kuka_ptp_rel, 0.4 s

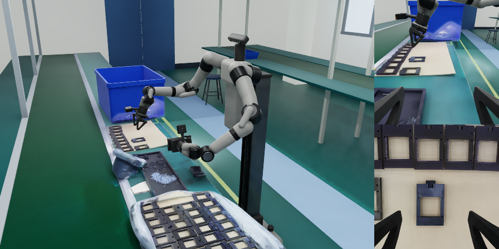R joints -18 31 -6 -94 51 75 19, 525 -290 100, 38 -1 -92, 4 -100 3, 74. L joints -15 53 -41 -82 53 -36 -75, 406 122 157, 3 -100 1, -100 -3 0, 79. Camera 920 1697 842, -32 -88 -34, -94 34 0

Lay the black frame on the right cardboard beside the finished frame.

R: PTP_REL {A1 -0.27, A2 -0.19, A3 -1.22, A4 -0.52, A5 0.16, A6 -0.59, A7 -0.52}
R: GRIP(75.0)
L: GRIP(80.4)
